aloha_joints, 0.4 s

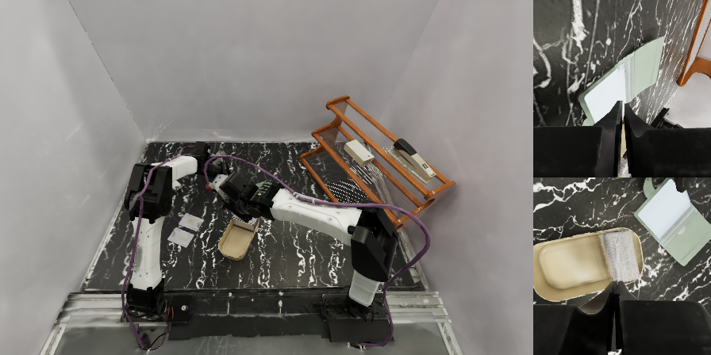R joints 57 103 84 -36 10 -5, 267 49 149, 46 39 -80, 81 -55 20, 1. L joints -10 134 96 -26 46 -31, 455 90 43, 19 -75 -63, 11 -62 78, 0. Camera -110 -20 812, 62 -2 -79, -1 -100 1
[-0.172, 2.338, 1.670, -0.461, 0.797, -0.548, 0.00, 1.003, 1.794, 1.469, -0.622, 0.181, -0.096, 0.01]

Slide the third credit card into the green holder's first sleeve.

[-0.173, 2.383, 1.660, -0.442, 0.789, -0.557, 0.00, 0.779, 1.757, 1.353, -0.418, -0.139, 0.072, 0.00]
